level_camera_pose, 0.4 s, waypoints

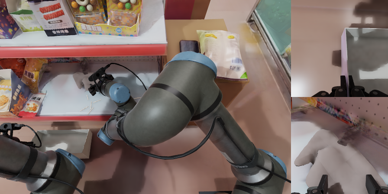R -276 744 536, -56 56 61, 70 -7 71, 60. L -604 881 226, 10 97 21, 99 -11 3, 5. Camera 945, -1 86 51, 100 1 0
R431686384444556561570493571060 L349720306510597521599489503005

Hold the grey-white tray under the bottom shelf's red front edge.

R427687382443553563571493570059 L356720308510597521599489503004
